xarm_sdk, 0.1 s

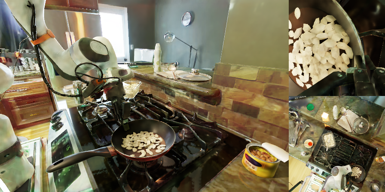R 376 -129 89, 2 -53 -85, -12 84 -53, 5. Camera 197 -540 373, 50 79 -35, 84 -54 -1
arm.set_servo_cartesian([376.3, -129.2, 88.7, -148.3, -2.5, -173.5])
arm.set_gripper_position(46)

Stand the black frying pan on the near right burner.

arm.set_servo_cartesian([379.1, -130.0, 89.3, -148.1, -2.2, -173.6])
arm.set_gripper_position(0)
